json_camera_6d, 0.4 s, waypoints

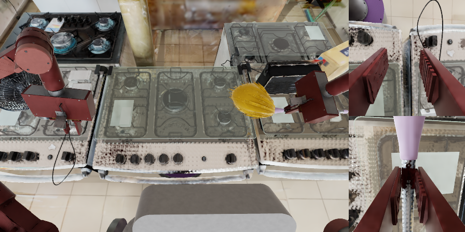R 468 -25 708, -14 33 93, 1 -94 33, 12. L -337 46 579, -14 70 70, -99 -9 -11, 31. Camera 756, 0 -46 -89
{"right": {"position": [0.468, -0.025, 0.708], "rotation": [-0.991, -0.055, -0.125, 0.011, -0.943, 0.333], "gripper": 0.012}, "left": {"position": [-0.337, 0.046, 0.579], "rotation": [0.012, 0.706, -0.708, -0.990, -0.090, -0.106], "gripper": 0.031}}

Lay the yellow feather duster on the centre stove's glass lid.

{"right": {"position": [0.345, -0.036, 0.720], "rotation": [-0.990, -0.045, -0.132, -0.001, -0.944, 0.331], "gripper": 0.000}, "left": {"position": [-0.337, 0.046, 0.579], "rotation": [0.012, 0.707, -0.708, -0.990, -0.089, -0.106], "gripper": 0.031}}
